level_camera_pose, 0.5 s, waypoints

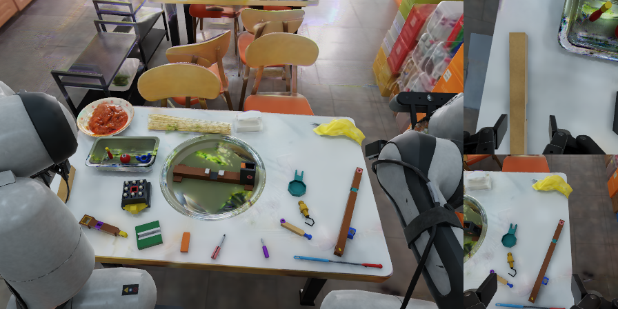R 370 552 442, 4 88 48, 100 -1 -6, 89. L -576 825 569, 1 100 5, 99 -2 12, 55. Camera 952, 0 78 63, 100 0 0
R592638361504588548600499494089 L356706392501600505599498512055

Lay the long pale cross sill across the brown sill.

L349714395505600500599495512056
